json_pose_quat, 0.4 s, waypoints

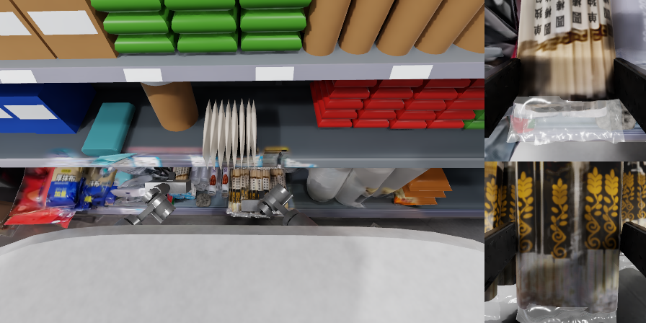R 449 -55 114, 42 -1 -91, 0 -100 1, 81. L 536 329 155, 57 0 -82, 0 -100 0, 68. Base. Camera 62 -1 1122, 52 3 -86, 2 -100 -3
{"right": {"position": [0.449, -0.055, 0.114], "rotation": [0.003, 0.976, 0.001, 0.216], "gripper": 0.081}, "left": {"position": [0.536, 0.329, 0.155], "rotation": [0.001, 0.954, 0.001, 0.298], "gripper": 0.068}, "base": [0.000, 0.000, 0.000]}

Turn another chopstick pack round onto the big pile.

{"right": {"position": [0.441, -0.054, 0.143], "rotation": [0.003, 0.976, 0.002, 0.218], "gripper": 0.082}, "left": {"position": [0.529, 0.330, 0.198], "rotation": [0.001, 0.953, 0.004, 0.303], "gripper": 0.047}}
